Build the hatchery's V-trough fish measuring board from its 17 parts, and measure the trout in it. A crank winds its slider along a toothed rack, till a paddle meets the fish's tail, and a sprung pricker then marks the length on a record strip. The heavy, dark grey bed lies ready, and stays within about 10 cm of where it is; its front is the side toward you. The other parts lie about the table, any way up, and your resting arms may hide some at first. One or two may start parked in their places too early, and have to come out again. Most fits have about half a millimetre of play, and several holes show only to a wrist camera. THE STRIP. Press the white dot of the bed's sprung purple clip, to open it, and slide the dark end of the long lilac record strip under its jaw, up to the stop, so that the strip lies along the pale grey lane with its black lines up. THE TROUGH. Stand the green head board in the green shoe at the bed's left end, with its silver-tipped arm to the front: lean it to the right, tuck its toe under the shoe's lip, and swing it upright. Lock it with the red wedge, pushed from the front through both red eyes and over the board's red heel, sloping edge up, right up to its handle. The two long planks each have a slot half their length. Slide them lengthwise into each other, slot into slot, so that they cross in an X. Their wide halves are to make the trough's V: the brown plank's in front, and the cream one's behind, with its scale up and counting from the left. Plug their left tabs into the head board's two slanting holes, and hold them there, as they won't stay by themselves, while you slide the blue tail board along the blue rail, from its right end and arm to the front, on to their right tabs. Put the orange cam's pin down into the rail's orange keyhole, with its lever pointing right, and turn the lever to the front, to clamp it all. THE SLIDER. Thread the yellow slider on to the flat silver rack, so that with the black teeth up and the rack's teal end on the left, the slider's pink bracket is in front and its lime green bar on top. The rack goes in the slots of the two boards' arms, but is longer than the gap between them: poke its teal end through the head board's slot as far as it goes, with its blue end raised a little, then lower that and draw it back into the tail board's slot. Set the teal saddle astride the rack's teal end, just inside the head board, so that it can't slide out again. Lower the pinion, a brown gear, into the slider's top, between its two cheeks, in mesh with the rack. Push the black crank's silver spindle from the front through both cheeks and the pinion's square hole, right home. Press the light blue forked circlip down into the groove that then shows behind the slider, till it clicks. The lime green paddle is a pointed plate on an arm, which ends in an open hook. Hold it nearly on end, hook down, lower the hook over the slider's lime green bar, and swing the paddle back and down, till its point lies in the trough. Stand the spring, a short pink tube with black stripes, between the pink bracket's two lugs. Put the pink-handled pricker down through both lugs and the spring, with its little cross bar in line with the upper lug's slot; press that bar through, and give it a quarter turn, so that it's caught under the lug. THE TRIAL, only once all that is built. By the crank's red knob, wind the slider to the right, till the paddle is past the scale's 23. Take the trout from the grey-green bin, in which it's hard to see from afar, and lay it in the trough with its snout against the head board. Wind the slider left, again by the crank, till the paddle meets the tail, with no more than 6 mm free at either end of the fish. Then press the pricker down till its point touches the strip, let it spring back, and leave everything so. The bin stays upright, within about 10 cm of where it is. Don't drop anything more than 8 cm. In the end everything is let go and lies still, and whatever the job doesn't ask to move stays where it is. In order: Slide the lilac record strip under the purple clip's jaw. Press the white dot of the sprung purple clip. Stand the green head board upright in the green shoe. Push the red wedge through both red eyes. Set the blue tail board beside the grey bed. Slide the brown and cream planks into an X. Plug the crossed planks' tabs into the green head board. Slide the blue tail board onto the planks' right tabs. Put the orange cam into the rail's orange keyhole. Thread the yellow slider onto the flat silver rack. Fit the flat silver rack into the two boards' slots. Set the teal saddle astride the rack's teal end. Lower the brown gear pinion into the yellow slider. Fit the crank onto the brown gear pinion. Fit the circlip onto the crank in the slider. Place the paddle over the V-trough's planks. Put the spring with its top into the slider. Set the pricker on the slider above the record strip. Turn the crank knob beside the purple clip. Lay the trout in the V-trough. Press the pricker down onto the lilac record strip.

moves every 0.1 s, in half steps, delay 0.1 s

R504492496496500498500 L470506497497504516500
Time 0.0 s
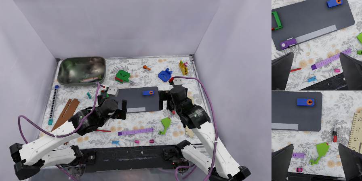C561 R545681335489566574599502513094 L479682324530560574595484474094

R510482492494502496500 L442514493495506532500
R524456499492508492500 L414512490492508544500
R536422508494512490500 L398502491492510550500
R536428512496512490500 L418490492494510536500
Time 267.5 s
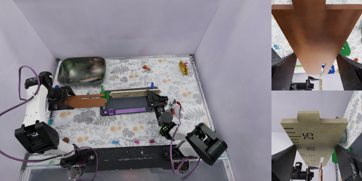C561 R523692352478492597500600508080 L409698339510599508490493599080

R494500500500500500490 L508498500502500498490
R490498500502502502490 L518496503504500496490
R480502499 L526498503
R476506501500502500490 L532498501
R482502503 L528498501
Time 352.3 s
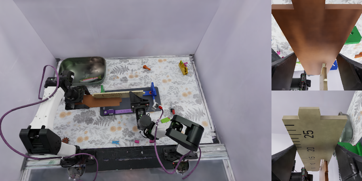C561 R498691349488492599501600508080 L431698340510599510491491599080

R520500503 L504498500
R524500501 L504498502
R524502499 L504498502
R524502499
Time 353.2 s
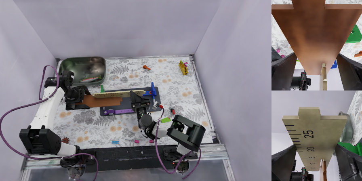C561 R500690349486491599500600509080 L432697340513599509490492599080

R512504499 L492504504502502506490
R506506500 L488506503502502510490
R504506500 L486506503502500510490
R504506502 L486506503502500510490
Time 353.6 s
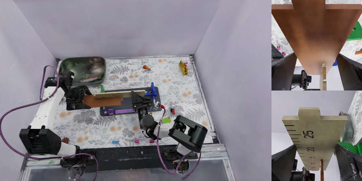C561 R501690349485491599499600509080 L433697340516598509491493599080

R504504502 L486504503502500510490
R504504502 L486504503502500508490
R504502504 L488504503502500508490
R506502504 L488504503502500506490
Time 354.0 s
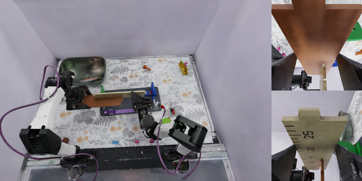C561 R501691348484492598500600508080 L433697340515599509491492599080

R506502504 L492502504
R506500504 L492502504
R506500504 L496502502
R506500504 L496502500
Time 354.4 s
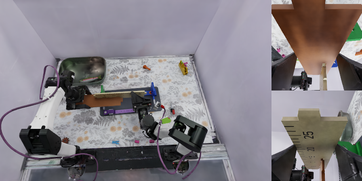C561 R501691348484492598500600509080 L433697340513599510492491599080

R506500504
R504500502
R504500502
R504502502
R506506504502502502490
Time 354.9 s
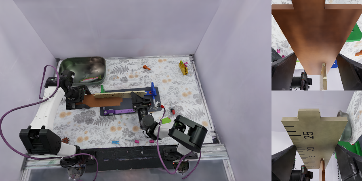C561 R501691348484492598501600508080 L432697341512599510492491599080

R506504504
R506502502
R506498502 L502500496
R506498502 L502500496
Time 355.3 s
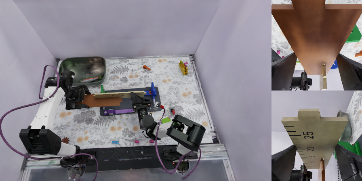C561 R500692349484492598501600509080 L432697341511599511492490599080

R506498502 L502500496
R506498500 L502500496
R504498500 L502500496
L502500496
L502500496
